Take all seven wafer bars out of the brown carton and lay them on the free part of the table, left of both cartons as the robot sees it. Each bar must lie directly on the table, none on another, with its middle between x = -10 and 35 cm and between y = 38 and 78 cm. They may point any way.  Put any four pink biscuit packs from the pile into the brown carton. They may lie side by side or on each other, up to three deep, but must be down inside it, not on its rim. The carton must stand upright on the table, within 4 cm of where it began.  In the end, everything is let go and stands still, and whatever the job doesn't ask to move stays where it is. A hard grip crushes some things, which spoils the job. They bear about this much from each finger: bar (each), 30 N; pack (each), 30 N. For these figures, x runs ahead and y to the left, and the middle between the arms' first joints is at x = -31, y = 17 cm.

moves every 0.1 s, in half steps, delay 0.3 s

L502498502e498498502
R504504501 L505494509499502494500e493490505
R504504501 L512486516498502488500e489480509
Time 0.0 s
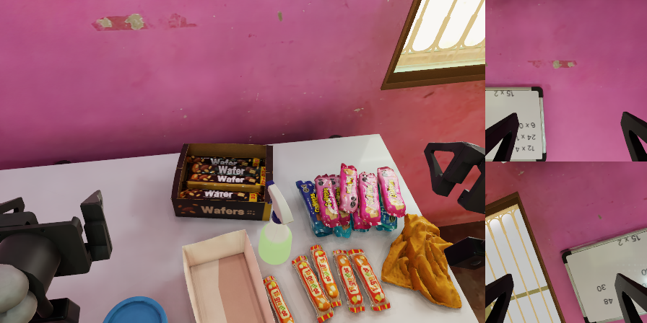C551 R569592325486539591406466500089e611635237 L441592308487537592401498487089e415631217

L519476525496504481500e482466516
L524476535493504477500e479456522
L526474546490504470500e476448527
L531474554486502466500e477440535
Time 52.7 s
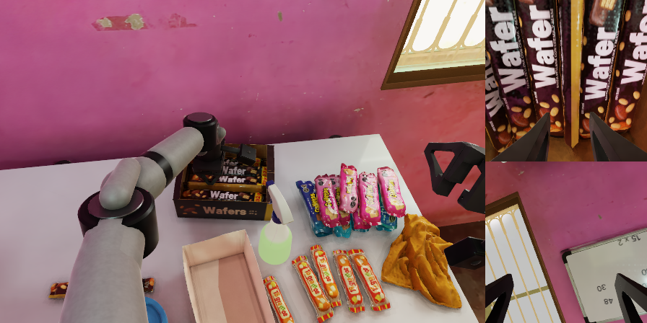C551 R569592325486539591406466500089e611635237 L478684383499600499492499400034e459598302

L502498500500498500493
L500498500500500500493
L502498500500500500493
L502498500500500500493
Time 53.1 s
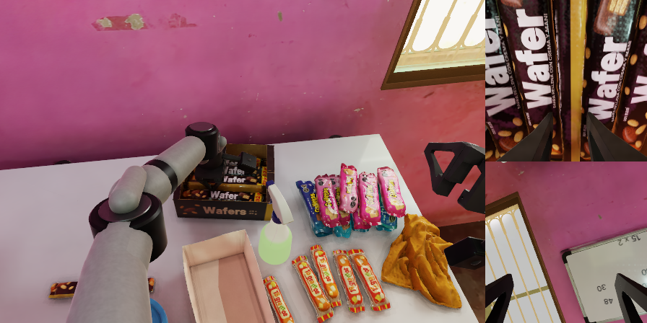C551 R569592325486539591406466500089e611635237 L478690383499600498493498400028e461602302

L502498500500500500493
L502498500500500500493
L500498500500500500493
L500498500500500500495
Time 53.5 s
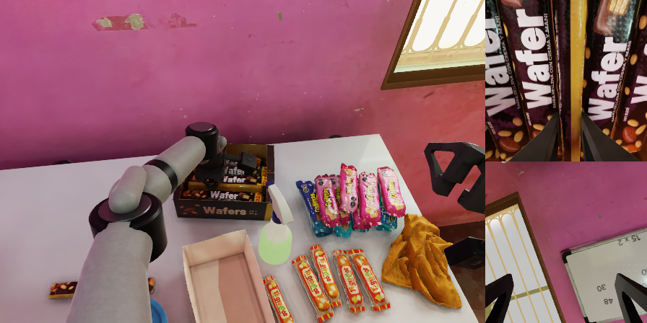C551 R569592325486539591406466500089e611635237 L478690383499600498493498400018e461602302

L498498500500500500495
L508492501499500504507
L518488500501500508500
L524480499500500514500
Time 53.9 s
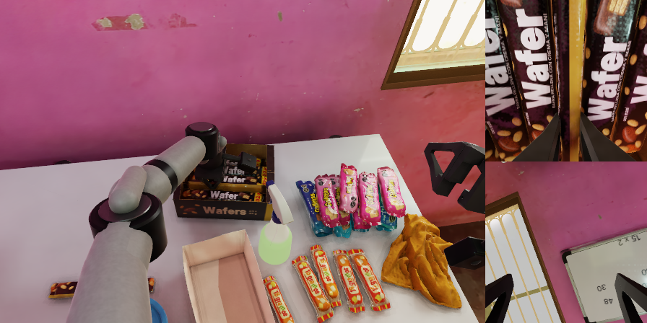C551 R569592325486539591406466500089e611635237 L478690383499600498493498400016e461602302

L525476497500502518500
L516472498501502520500
L510470499501502520500
L508470499501502522500
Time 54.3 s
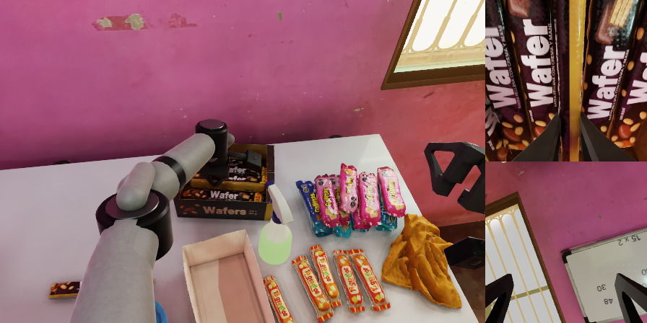C551 R569592325486539591406466500089e611635237 L480687383493600499494498400016e464600303

L510470499501502522500
L514470500501502522500
L508472499501500522500
L508472499501500522500
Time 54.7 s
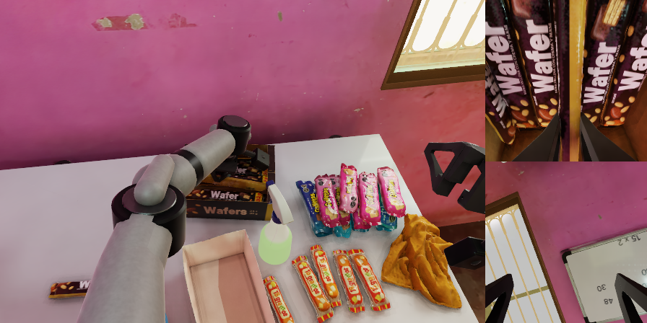C551 R569592325486539591406466500089e611635237 L482681383478598500493498400016e469597303

L508472499501500522500
L506482501500500512500
L502492500
L496500499
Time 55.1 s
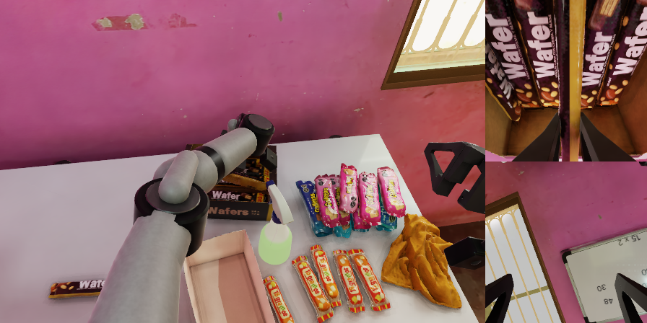C551 R569592325486539591406466500089e611635237 L484676383463593501493498400016e475595303

L496500499
L496500499
L494500499
L494500499
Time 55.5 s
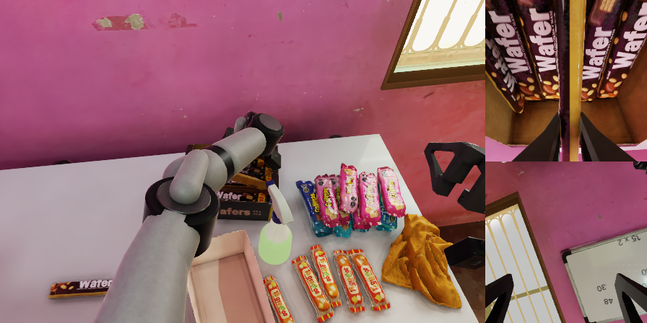C551 R569592325486539591406466500089e611635237 L485674383460592502492498400016e478595302

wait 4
L484486502504500499500
L467474502506502497500
L438458508515504494500
L416450511519502490500
L414460509524500485500
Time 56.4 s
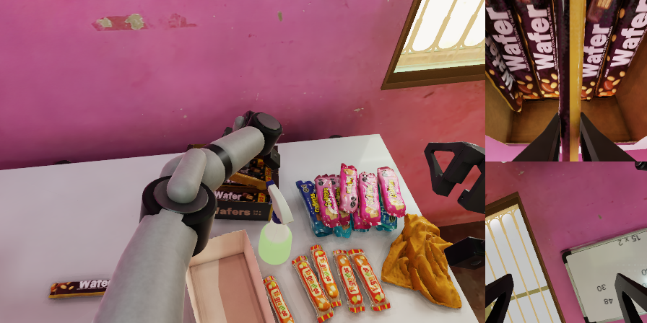C551 R569592325486539591406466500089e611635237 L484673382461592502492498400016e475593302

L424474509527498481500
L437486502525500479500
L439488502523500479500
L439488502525500479500
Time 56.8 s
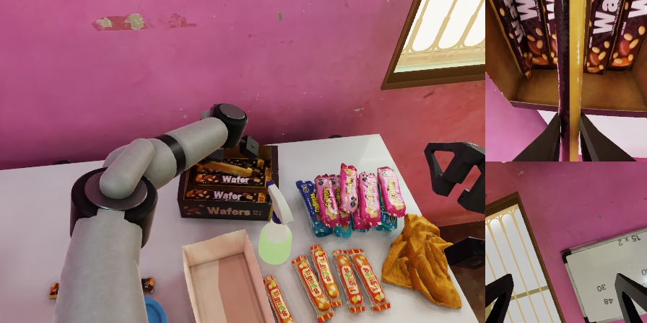C551 R569592325486539591406466500089e611635237 L471665384469594515490513401016e459585298

L441490505525500477500
L443496501523500479500
L441498501522500483500
L444500499522500485500
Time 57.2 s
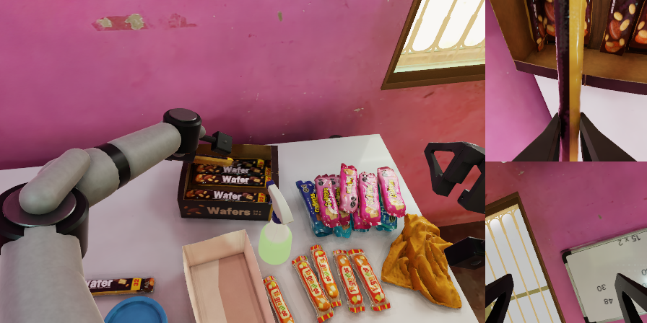C551 R569592325486539591406466500089e611635237 L458662385482593532494531405016e444583291

L448500499522500487500
L447504501522500489500
L447506501521500491500
L449508502521498493500
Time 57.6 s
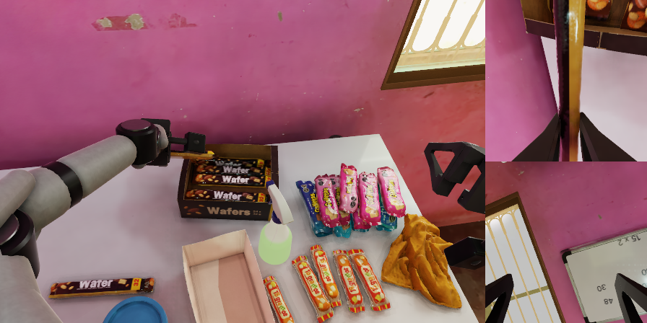C551 R569592325486539591406466500089e611635237 L446661386492588546498546411016e433583284

L449508502521498495500
L451510504519498496500
L447512503518498498500
L441512505520496501500
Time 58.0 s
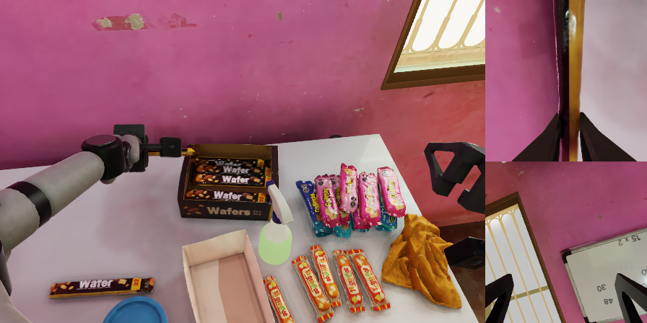C551 R569592325486539591406466500089e611635237 L435662387496581558502559419016e427585279

L437512502520496501500
L441518503518496500500
L447524503516498500500
L455532502516498500500
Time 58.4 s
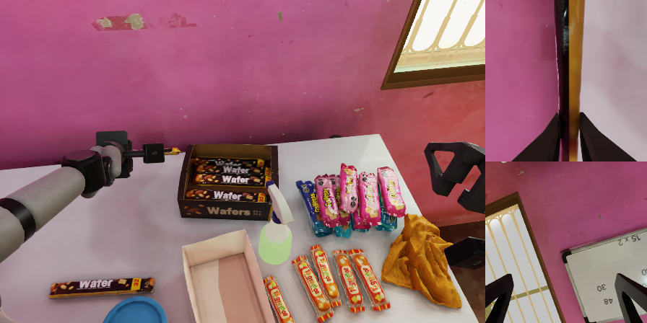C551 R569592325486539591406466500089e611635237 L425664388495573568504569427016e423589276

L460536501516498500500
L468544500514498500500
L472550500512500502500
L478556501512500502500
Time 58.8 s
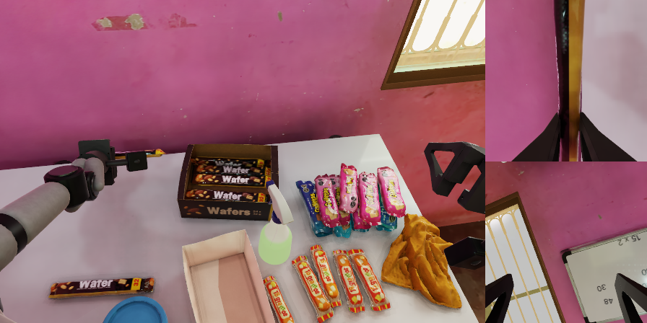C551 R569592325486539591406466500089e611635237 L415668389493564576505577436016e422594276

L490556503512502500500
L502538502506502497500
L500532502504502499500
L499528506506502499500
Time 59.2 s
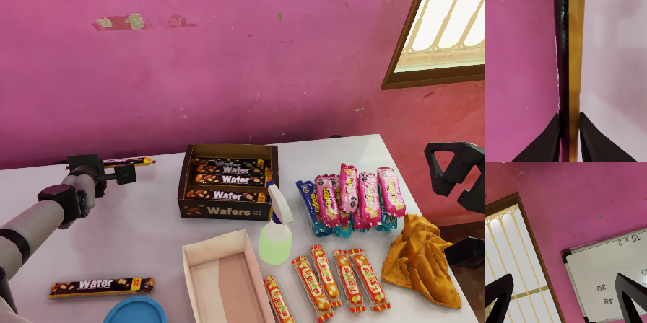C551 R569592325486539591406466500089e611635237 L406677389491557581505582443016e421602277

L499528506508502499500
L504532499
L508524499
L508514503
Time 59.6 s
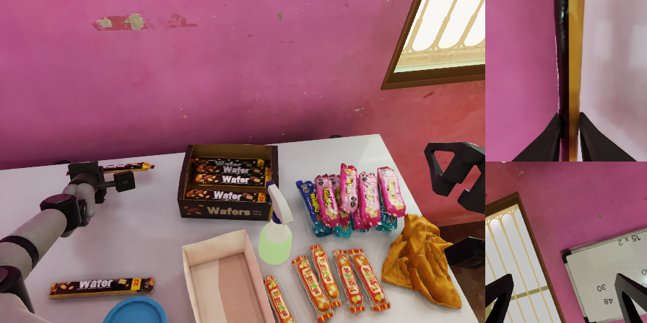C551 R569592325486539591406466500089e611635237 L404682389491554584505584446016e423607279

L507512505
L507514505
L510520501e499522496
L510516501e495520495
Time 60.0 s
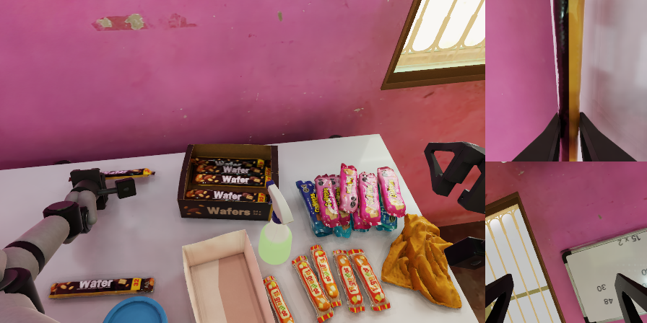C551 R569592325486539591406466500089e611635237 L404687389491554584505584446016e424611280

L512512498
L506510497
L506502501
L506500501
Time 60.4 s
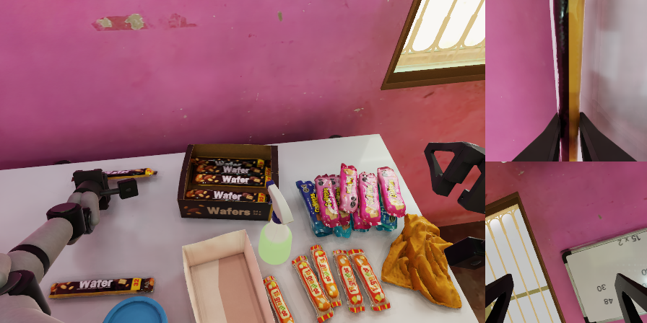C551 R569592325486539591406466500089e611635237 L405689390492553585505585448016e424614280

L506502501
L506500501
L506500501
L504500501
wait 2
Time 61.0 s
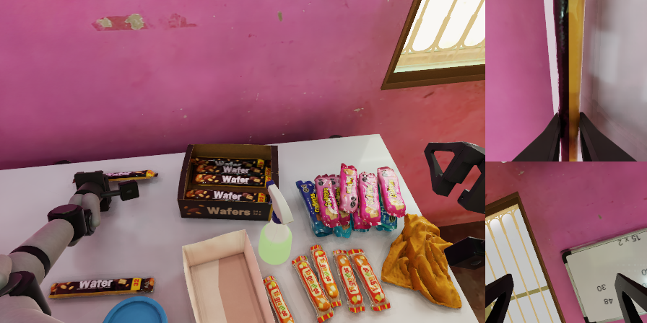C551 R569592325486539591406466500089e611635237 L406690390493553584505585447016e424614280

hold
L498500500500500500517
L498500500500500500517
L498500498500500500512
L501498496
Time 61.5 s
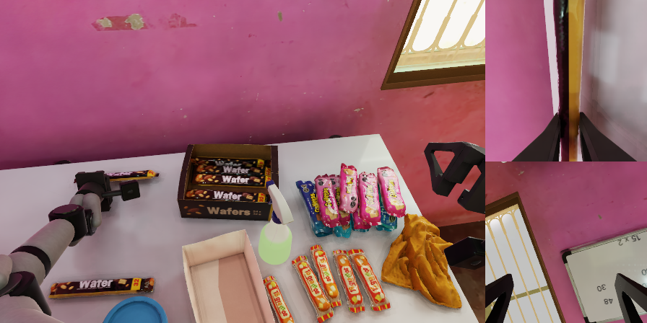C551 R569592325486539591406466500089e611635237 L406690390493553585505585447019e424615280

L503482480496500499500
L504464470492500501500
L520434470482502500500
L531408478476502501500
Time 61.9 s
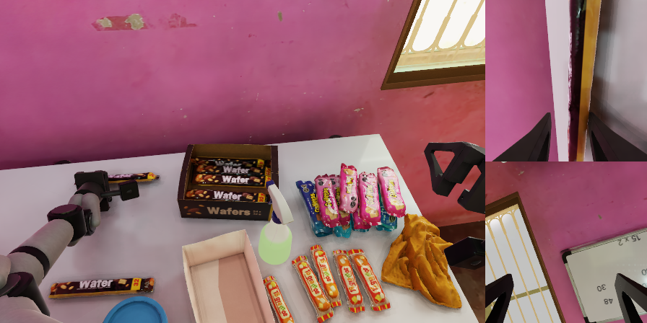C551 R569592325486539591406466500089e611635237 L406689389493553584505585447032e423613279

L559396497474504501500
L567402509474504501500
L571428509476504499500
L574446507478506497500
